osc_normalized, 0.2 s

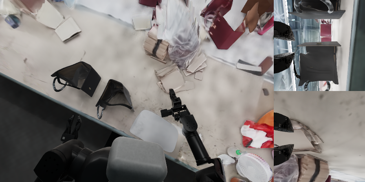R 588 -65 53, 70 49 -52, 36 40 85, 29. L 119 439 152, 97 25 0, -25 97 0, 27. Camera 159 17 1117, 29 13 -95, 43 -91 0

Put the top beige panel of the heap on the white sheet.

[0.128, -0.124, -0.021, 0.075, 0.125, -0.052, 0.40, 0.000, 0.000, 0.000, 0.000, 0.000, 0.000, 0.40]
